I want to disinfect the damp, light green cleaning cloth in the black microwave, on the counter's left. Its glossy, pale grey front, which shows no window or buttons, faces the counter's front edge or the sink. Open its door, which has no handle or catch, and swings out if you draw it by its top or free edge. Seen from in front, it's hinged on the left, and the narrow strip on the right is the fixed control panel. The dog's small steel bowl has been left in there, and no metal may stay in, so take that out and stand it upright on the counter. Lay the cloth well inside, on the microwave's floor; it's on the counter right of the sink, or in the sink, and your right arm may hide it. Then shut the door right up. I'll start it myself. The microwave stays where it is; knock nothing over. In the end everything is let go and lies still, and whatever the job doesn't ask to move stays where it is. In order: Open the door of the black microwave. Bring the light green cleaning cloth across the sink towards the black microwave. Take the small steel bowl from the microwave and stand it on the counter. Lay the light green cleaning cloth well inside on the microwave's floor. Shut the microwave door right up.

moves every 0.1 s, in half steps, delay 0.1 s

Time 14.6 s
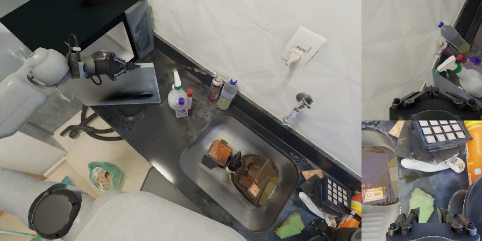C569 R620707224513599506571495430036e569551197 L462654363575551542495568427000e348632267

L498514465
L497514463496504500500
L499514467
L497514468497504499500
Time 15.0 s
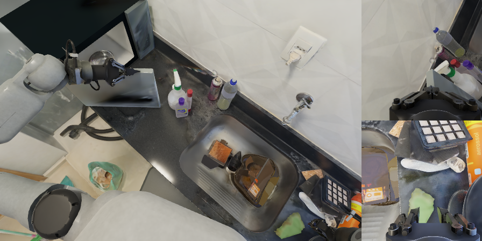C569 R620707224513599506571495430036e569551197 L462654357577550540494568427000e346632262

L496514466
L495514464496502500500
L495514464496504500500
L494514462496504500500
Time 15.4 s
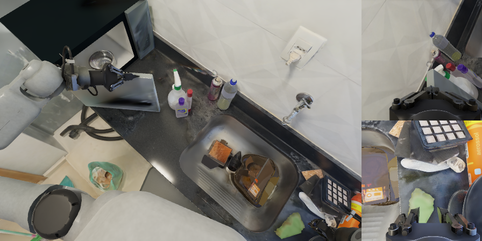C569 R620707224513599506571495430036e569551197 L461654351578549538493568427000e345632257

L494514462496504500500
L494514467496504500500
L494514467496504500500
L492514466494504501500
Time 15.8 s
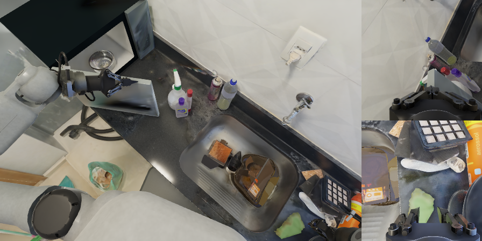C569 R620707224513599506571495430036e569551197 L460654345580548536492567426000e344632252

L491514464494504501500
L491512464
L491512464496502500500
L491514464496504500500
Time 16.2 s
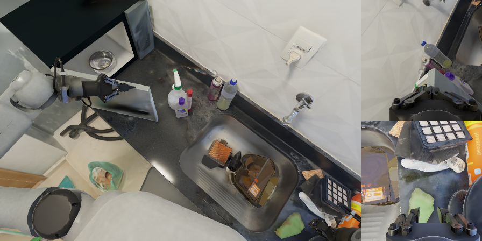C569 R620707224513599506571495430036e569551197 L459654339581548533492566426000e344632247

L494514470
L492512471496504500500e500512473
L489512465e501512470
L489512465496504500500
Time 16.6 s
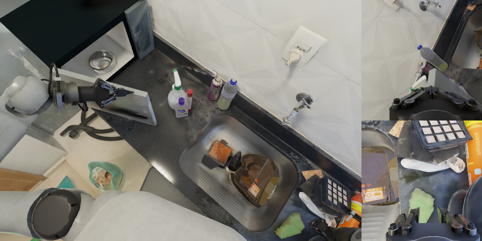C569 R620707224513599506571495430036e569551197 L457654334583547531491566425000e344633241

L489512465
L489512465496504500500
L489512465
L489512470
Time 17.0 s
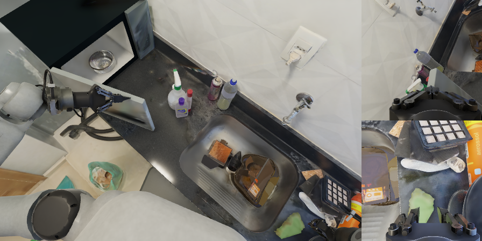C569 R620707224513599506571495430036e569551197 L455654329584546529490566425000e344634235

L489512470496504500500
L488512468496506500500
L485512467496504500500
L484512468
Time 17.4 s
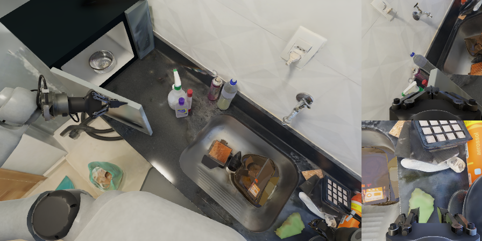C569 R620707224513599506571495430036e569551197 L453654324585545526488565425000e345634229

L484512468496504500500
L485512467496504500500
L491512478
L488512477496502502500
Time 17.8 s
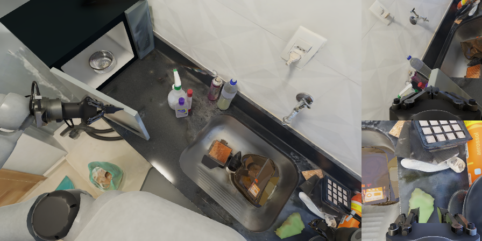C569 R620707224513599506571495430036e569551197 L450654319586544525488565425000e346635222

L486512471496504502500
L485512470494504501500
L486512473494504501500
L491500482
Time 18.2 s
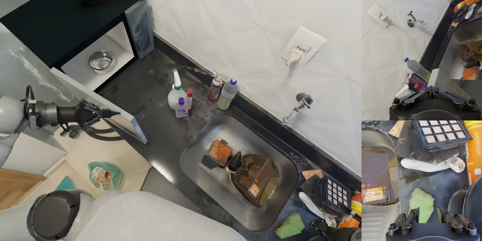C569 R620707224513599506571495430036e569551197 L448654315587544522487564424000e347635219

L495488491
L498478496
L501472502
L501472502
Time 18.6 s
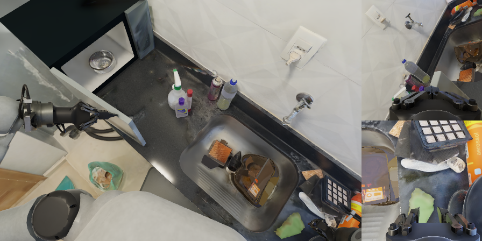C569 R620707224513599506571495430036e569551197 L447651313587546521485562423000e347636219

L500470500
L498468501
L499470503
L501482502
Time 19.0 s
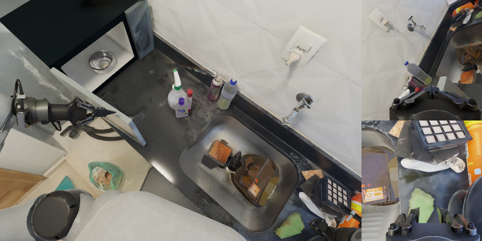C569 R620707224513599506571495430036e569551197 L447646313587546521485562423000e346636220

L500494500
hold
hold
R498512501
R496524502
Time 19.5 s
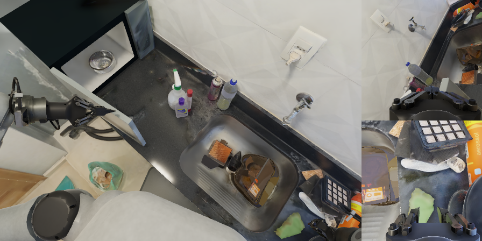C569 R620707224514599506571495430036e570552198 L447645313587545521485563423000e346636221

R492534502
R490536503
R489534501
R489534501
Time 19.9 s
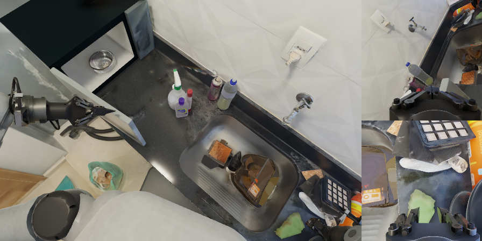C569 R620713225514599506571494430036e574554199 L447645313587545521485563423000e346636221

R489524501
R490524503
R493526504
R492530502
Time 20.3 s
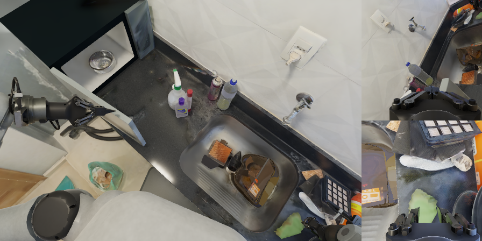C569 R619717225514599506571495430036e579557200 L447645313587545521486563423000e346636221

R492530502
R494526501e527520491
R494524501e526520489
R494520505
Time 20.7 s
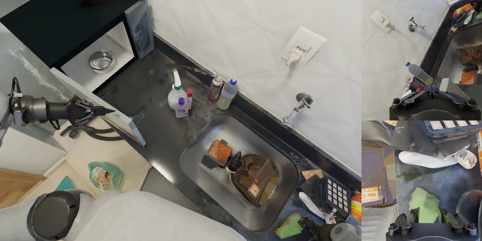C569 R618722225513599506571494430036e583560200 L447645313587545521486563423000e346636221

R496516506
R496514502
R498514501
R498514501
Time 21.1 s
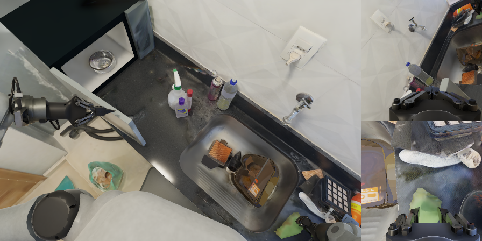C569 R618725225513599506571495430036e586562199 L447645313587545521486563423000e346636221

R498514501
R496514502
R496512502
R496512502
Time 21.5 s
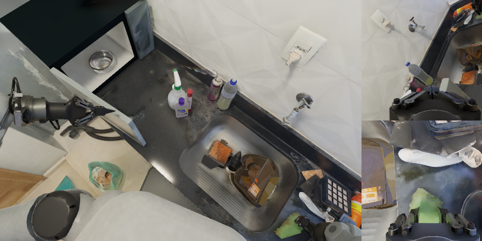C569 R618727226513599506571495430036e588564199 L447645313587545521486563423000e346636221

R497512499
R497512499e512512489
R496514497e514514488
R496514497
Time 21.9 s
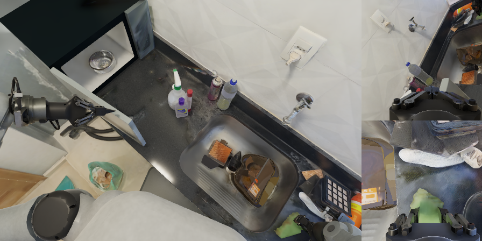C569 R618728226513599506571495430036e589565199 L447645313587545521486563423000e346636221

R496514497
R496514497
R495516496
R496518493
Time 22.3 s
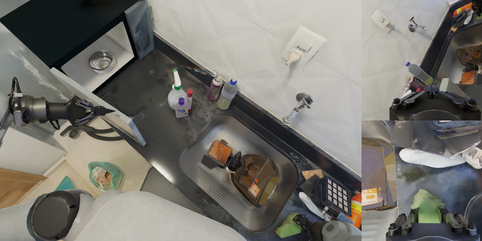C569 R618729227513599507572495430036e590566198 L447645313587545521486563423000e346636221

R496516493
R496516493
R496516493498502501464
R496516493498502501464
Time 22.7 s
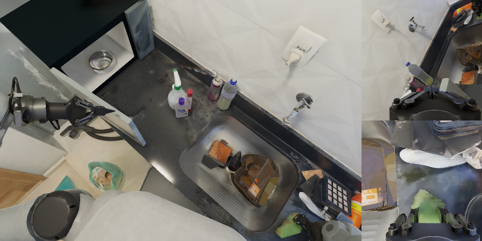C569 R618730227513599507572496430031e590566198 L447645313587545521486563423000e346636221

R502516486496500500474
R503510480496500500485e513512500
R500500500500500500485
R500500500500500500489
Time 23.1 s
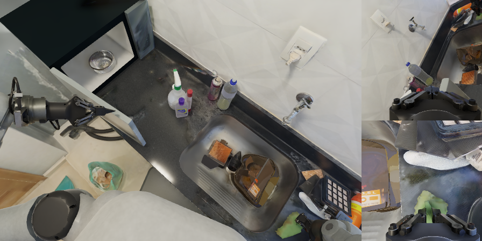C569 R617729228513599508572496431011e590566198 L447645313587545521486563423000e346636221

R502500499500500500489
R499502498500500500489
hold
hold
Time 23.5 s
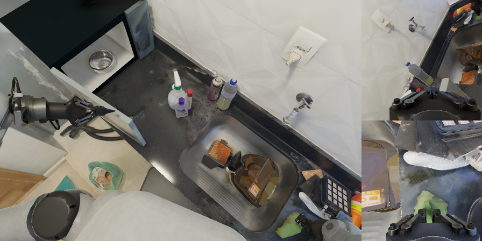C569 R618729228513599508572496431011e590566197 L447645313587545521486563423000e346636221

hold
hold
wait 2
R497490499
R496478502
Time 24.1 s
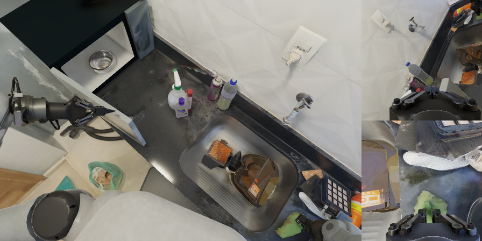C569 R618728228513599508572496431011e589566197 L447645313587545521486563423000e346636221

R496470505
R498468505
R497468504
R497468504
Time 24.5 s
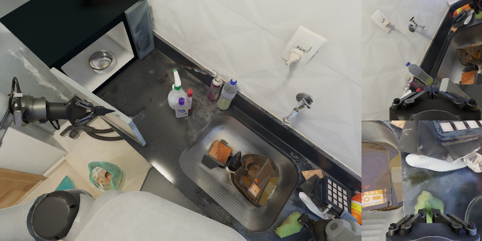C569 R617723229513599508572496431011e585562196 L447645313587545521486563423000e346636221

R499476503
R500476504e483488484
R496474506500498500490e481488480
R498470510
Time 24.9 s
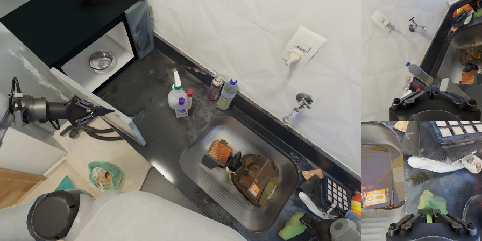C569 R617718229513599508572496431011e581559195 L447645313587545521486563423000e346636221

R496470511502496499490
R496468511
R496468511500496500490
R498476510
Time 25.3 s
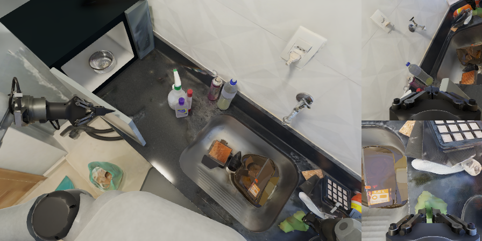C569 R616712231512599508574496432011e576556193 L447645313587545521486563423000e346636221

R499478512503496501490
R496474511503494501490
R499470512502494499490
R499468512502494499490
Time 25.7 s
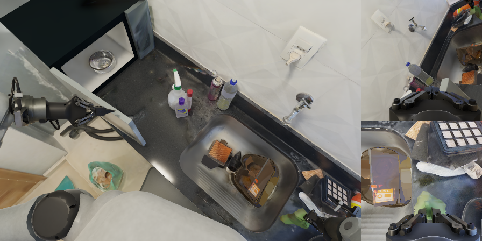C569 R615708233512599509576497435011e572554192 L447645313587545521486563423000e346636221

R497470515502494499490e469482514
R498470514502494499490e466480522
R501478506
R501478506500494500490
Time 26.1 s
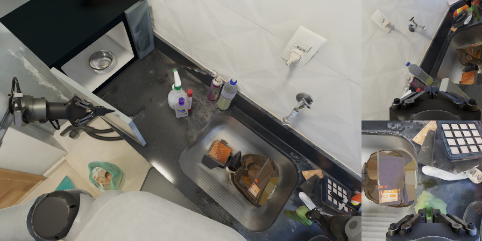C569 R614702235511599511578498437011e566551193 L447645313587545521486563423000e346636221

R496474511500494500490
R498470514502494499490e466484522
R498470514502492499490e464484527
R504470507499492498490
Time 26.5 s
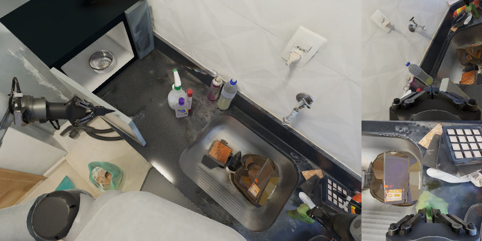C569 R613697237510599513581500441011e561549195 L447645313587545521486563423000e346636221

R500470509
R501478511500496500490
R501488506e487494514
R502496504e491496513
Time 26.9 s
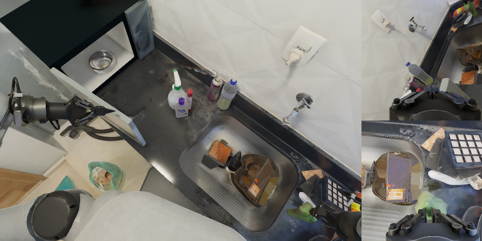C569 R613693239509599513583500444011e558547196 L447645313587545521486563423000e346636221

hold
hold
hold
hold
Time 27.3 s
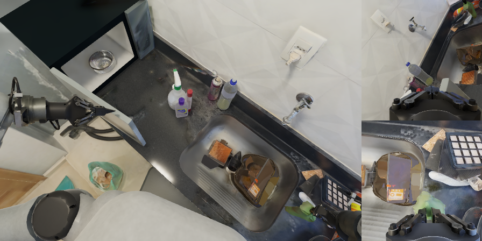C569 R613693239509599512583499444011e557547197 L447645313587545521486563423000e346636221

hold
hold
hold
hold
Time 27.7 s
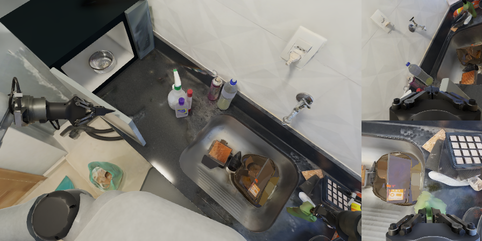C569 R613693239509599512583499444011e557547197 L447645313587545521486563423000e346636221

hold
hold
hold
hold
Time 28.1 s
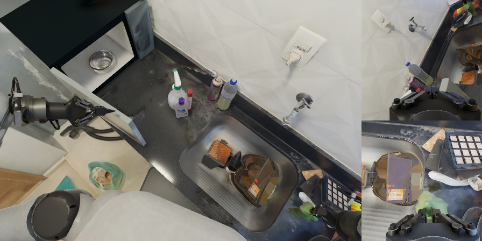C569 R613693239509599512583499444011e557547197 L447645313587545521486563423000e346636221

hold
hold
hold
hold
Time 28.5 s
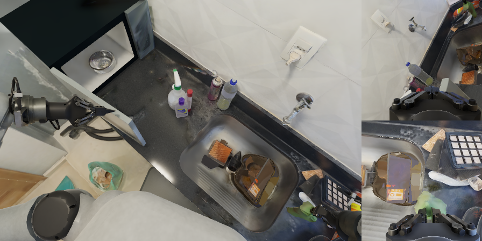C569 R613693239509599512583499444011e557547197 L447645313587545521486563423000e346636221

hold
hold
hold
hold
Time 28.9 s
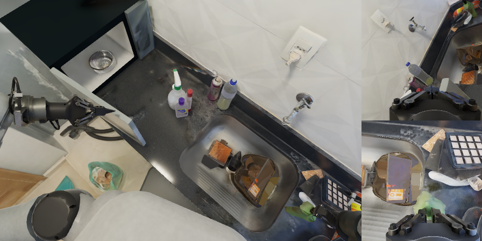C569 R613693239509599512583499444011e557547197 L447645313587545521486563423000e346636221

hold
hold
hold
hold
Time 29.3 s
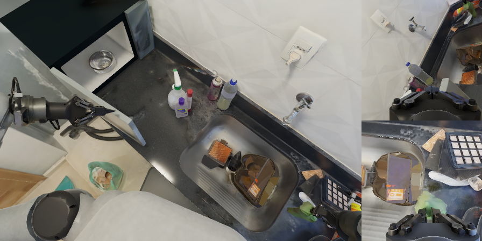C569 R613693239509599512583499444011e557547197 L447645313587545521486563423000e346636221

hold
hold
hold
hold
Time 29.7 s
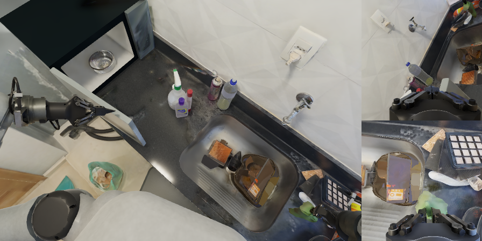C569 R613693239509599512583499444011e557547197 L447645313587545521486563423000e346636221

hold
hold
hold
hold
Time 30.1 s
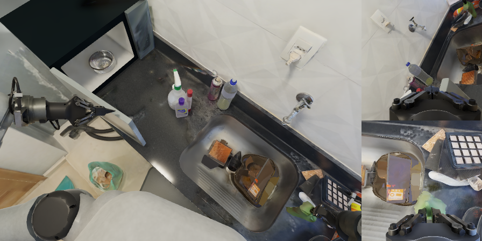C569 R613693239509599512583499444011e557547198 L447645313587545521486563423000e346636221

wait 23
R498500505500498500490e500500500
R498500519499490498490e504500507
R496502540498478496490e507502519
R490504564497468495490e511504530
R480506584497460495490e515506542
R468510604497450495490e518508549
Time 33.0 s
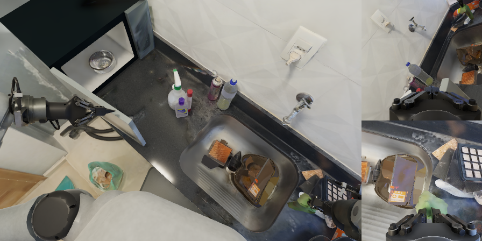C569 R612694248510599513591496458011e559547202 L447645313587545521486563423000e346636221

R452516618497442495490e522510556
R430520632498436496490e524514564
R405526640500432500490e525520568
R380528644502430504490e527524571
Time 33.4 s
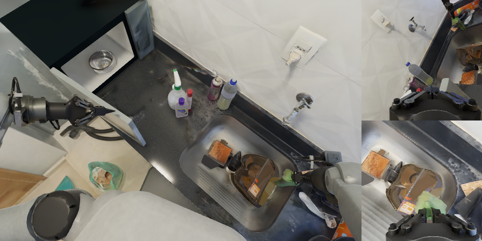C569 R599697275507598516600492504011e563550215 L447645313587545521486563423000e346636221

R356530640503428505490e528528573
R333528634506426508490e528532573
R310524626511426512490e527536571
R296516610513428516490e526540570
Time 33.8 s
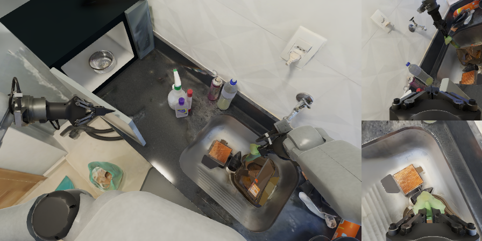C569 R568702302494598521585494553011e568556228 L447645313587545521486563423000e346636221

R285508594514432518490e525544568
R282496575514436520490e525546563
R285482558515440521490e523546558
R298470544516446523490e520546553
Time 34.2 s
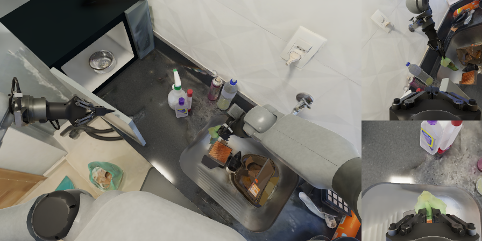C569 R532702317475594523557496582011e572563239 L447645313587545521486563423000e346636221

R314462532518454522490e519544546
R336458521517460520490e516540541
R361456513514466518490e513536534
R390458509510474515490e511530526
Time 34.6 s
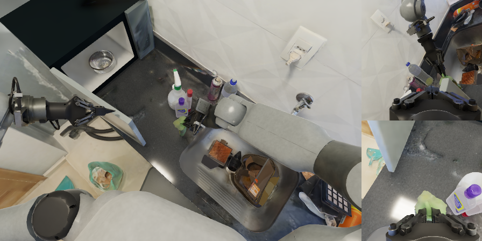C569 R497695323455587522530491595011e575570248 L447645313587545521486563423000e346636221

R420466505509482513490e507522519
R452478502506490508490e505514511
R480490501e505506504
R495496503
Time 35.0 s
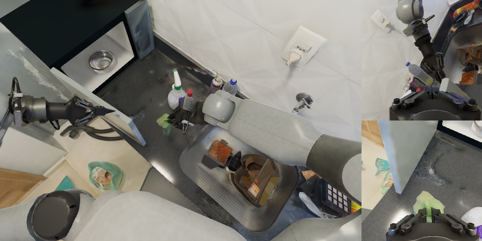C569 R483689323447582520519488597011e576574252 L447645313587545521486563423000e346636221

R500498504
hold
hold
hold
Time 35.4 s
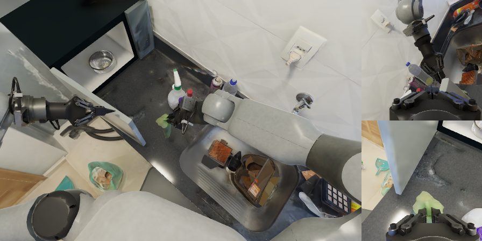C569 R483689323447582521519488597011e576575252 L447645313587545521486563423000e346636221

hold
hold
hold
hold
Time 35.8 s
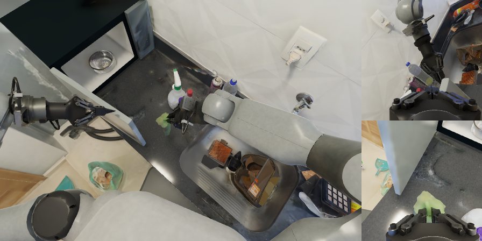C569 R483689324447582521520488597011e576575252 L447645313587545521486563423000e346636221

hold
hold
hold
hold
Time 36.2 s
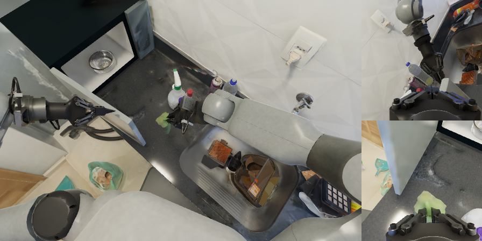C569 R483689324447582521520488597011e576575252 L447645313587545521486563423000e346636221

hold
hold
hold
hold
